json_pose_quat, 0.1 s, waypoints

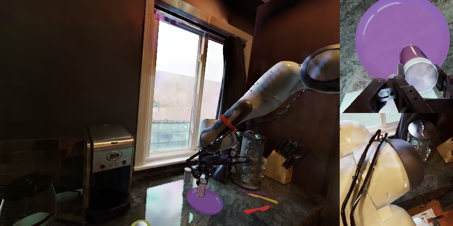R 526 56 103, 0 1 -100, 24 97 1, 45. Camera 41 577 528, 86 -51 -10, -50 -86 8
{"arm": {"position": [0.526, 0.056, 0.103], "rotation": [0.000, 0.123, 0.992, 0.006], "gripper": 0.045}}

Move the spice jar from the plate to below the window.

{"arm": {"position": [0.523, 0.055, 0.122], "rotation": [-0.002, 0.118, 0.993, 0.000], "gripper": 0.005}}
